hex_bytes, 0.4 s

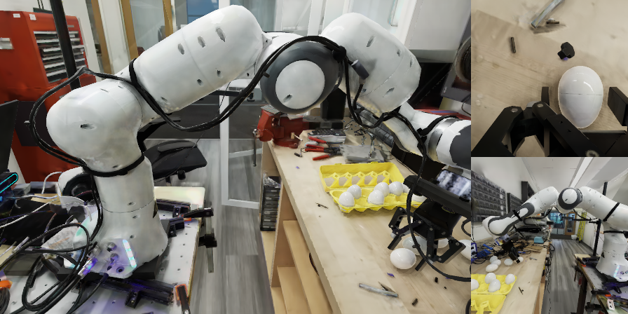R 410 471 432, -45 87 -21, -42 0 91, 64. Camera 497, 1 44 90, 100 -2 0

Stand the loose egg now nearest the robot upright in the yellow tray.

8027FC804800800800A8D
